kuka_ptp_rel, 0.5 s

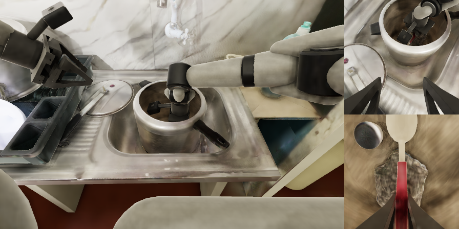R joints -71 6 -83 -79 34 64 -36, 471 36 -72, 1 0 -100, 99 -12 1, 14. L joints -82 103 -72 -121 59 19 -53, 402 267 198, 37 -60 -71, -85 -53 0, 52. Torso joints 519. Base. Camera 63 61 419, 69 0 -72, 0 -100 0

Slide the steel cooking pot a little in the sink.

R: PTP_REL {A1 1.14, A2 -0.42, A3 -0.10, A4 0.63, A5 -0.26, A6 -0.14, A7 0.84}
R: GRIP(35.6)
L: GRIP(53.8)
